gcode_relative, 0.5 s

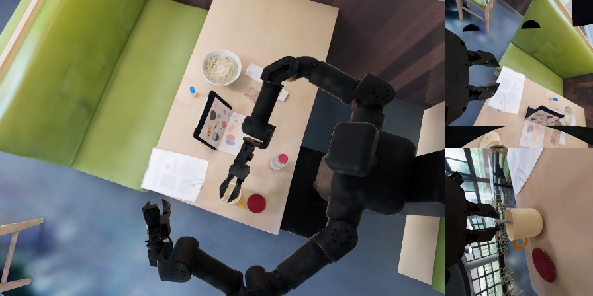R 374 222 129, 15 88 -46, -97 22 12, 30. L 631 337 247, 43 -41 -80, -86 -46 -22, 48. Camera 382 257 1290, 7 -21 -98, -95 -31 0

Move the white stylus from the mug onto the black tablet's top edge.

T1 G91 G1 X-1.9 Y-9.5 Z17.7 A0.0 B0.3 C0.1 S107.5
T2 G91 G1 X0.0 Y0.0 Z0.0 A0.0 B0.0 C0.0 S107.5
